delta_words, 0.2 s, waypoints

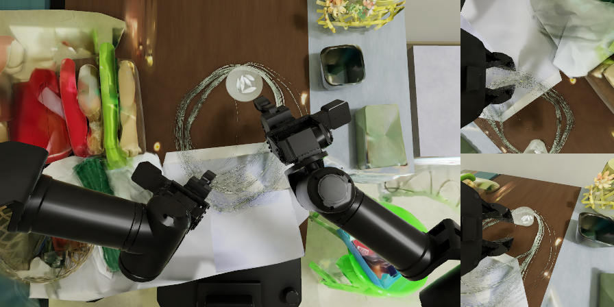R 80 752 186, -20 87 45, 36 49 -79, 41. L -67 820 0, 13 97 20, 54 -24 81, 39. Camera 852, 0 99 11, 100 0 0

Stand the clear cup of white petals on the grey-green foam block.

R left 1 away 2 tipaway 0 open 1 L left 1 down 1 near 5 tipaway 0 close 39
